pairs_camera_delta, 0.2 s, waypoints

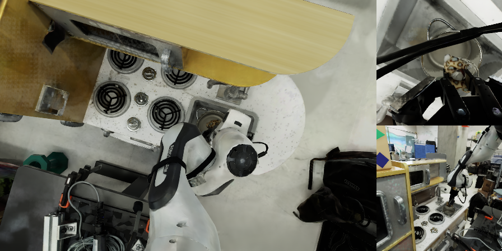R 91 12 840, -6 -17 98, -94 33 0, 27. Camera 887, 0 -4 -100

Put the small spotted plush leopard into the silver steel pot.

position x=+0 y=-9 z=+3 rotation rx=+0.4 ry=-1.1 rz=-1.5 grip=-27
